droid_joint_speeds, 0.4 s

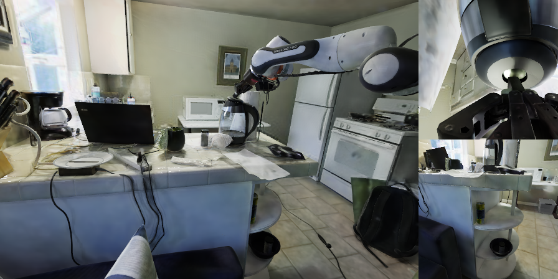R joints -4 39 3 -60 11 143 -21, 907 -5 265, 70 14 -70, -21 98 0, 1. Camera 44 669 337, 82 -50 -28, -51 -86 5

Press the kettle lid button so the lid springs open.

[-0.07, -0.33, 0.01, -0.38, 0.07, 0.04, -0.09, 1.00]
